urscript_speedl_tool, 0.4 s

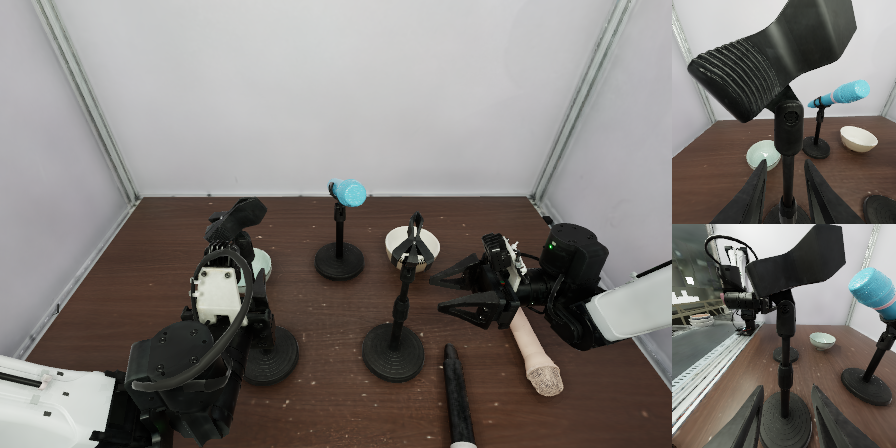R 162 419 348, -100 3 -5, -5 -2 100, 49. L -123 364 328, 4 0 100, 100 1 -4, 39. Camera 581, 0 63 77, 100 0 0

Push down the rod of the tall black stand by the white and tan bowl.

speedl(in_tool([-0.033, -0.065, -0.011, 0.01, -0.18, -0.27]), a=5) # right
rq_move(105) # right
speedl(in_tool([-0.001, 0.000, 0.003, 0.00, 0.00, 0.00]), a=5) # left
rq_move(183) # left
